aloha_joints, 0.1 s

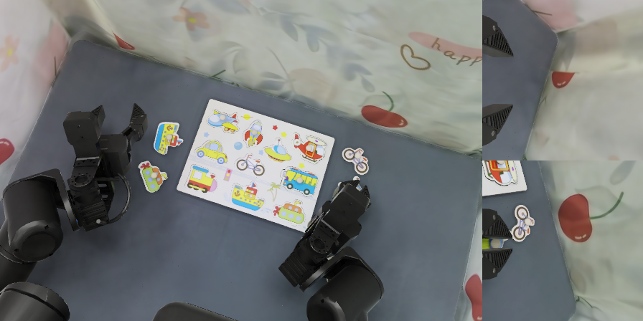R joints 10 -13 22 -135 -48 44 -74, 410 -178 59, 72 -28 -64, -36 -93 1, 12. L joints 24 31 17 -147 75 50 65, 404 331 117, 74 28 -61, 36 -93 0, 63. Camera 173 -3 1015, 23 7 -97, 31 -95 0
[0.424, 0.537, 0.289, -2.572, 1.317, 0.870, 1.126, 0.58, 0.182, -0.228, 0.383, -2.357, -0.838, 0.776, -1.297, 0.12]

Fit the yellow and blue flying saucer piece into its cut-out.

[0.424, 0.537, 0.289, -2.572, 1.317, 0.870, 1.126, 0.59, 0.117, -0.190, 0.462, -2.310, -0.816, 0.794, -1.288, 0.00]
